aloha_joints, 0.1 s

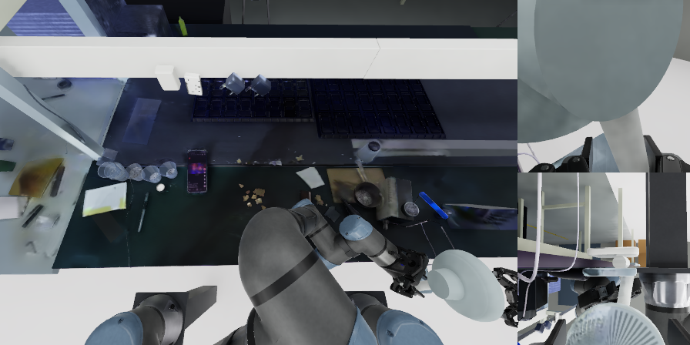R joints -165 -135 -90 -123 118 5, 84 -660 48, 22 96 -19, -97 23 -1, 88. L joints -147 -146 -93 12 32 50, 95 -495 33, -52 -76 -39, -80 60 -11, 48. Camera 149 13 746, 42 -1 -91, 0 -100 1
[-2.558, -2.555, -1.628, 0.210, 0.551, 0.864, 0.55, -2.883, -2.352, -1.578, -2.140, 2.051, 0.089, 1.00]

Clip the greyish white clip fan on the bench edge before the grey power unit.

[-2.537, -2.558, -1.617, 0.174, 0.533, 0.897, 0.09, -2.883, -2.352, -1.578, -2.140, 2.051, 0.089, 1.00]
